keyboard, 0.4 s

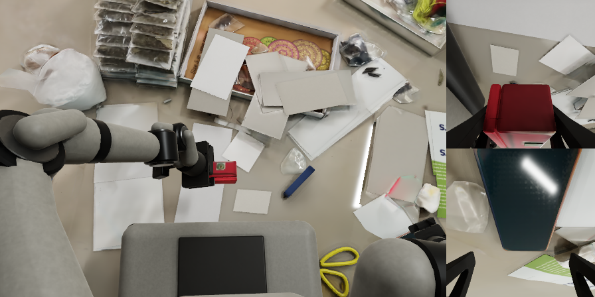R 635 933 45, 40 90 16, -40 1 92, 88. L 18 809 206, 42 91 1, -4 1 100, 49. Camera 999, 6 95 32, 100 -6 0

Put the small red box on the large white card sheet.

R> d3 f6 s1 z2 L> x43
